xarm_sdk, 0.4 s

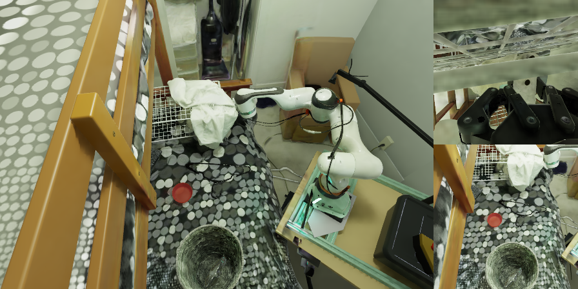R 786 34 226, 58 76 -28, -78 62 7, 41. Camera 199 706 1279, 32 -45 -83, -81 -58 0
arm.set_servo_cartesian([786.5, 34.2, 226.0, 165.2, 73.1, -142.7])
arm.set_gripper_position(400)

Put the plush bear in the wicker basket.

arm.set_servo_cartesian([778.9, -25.5, 254.6, 170.7, 74.6, -128.4])
arm.set_gripper_position(10)
